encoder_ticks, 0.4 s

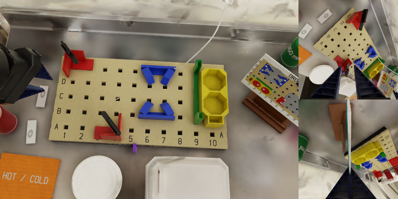R joints -60 -82 43 -62 -117 81 35, 452 -381 203, 18 40 -90, -77 62 13, 3. L joints -47 78 -11 -114 93 92 -8, 388 240 263, 29 -24 -93, 73 -57 38, 30. Camera 149 13 857, 34 -2 -94, 5 -100 3
1370,1118,2537,1344,717,2970,2446,3,1510,2939,1921,749,3111,3097,1959,30

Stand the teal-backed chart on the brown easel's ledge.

1389,1134,2546,1349,726,2944,2440,0,1581,3016,1904,738,3045,3053,2122,30
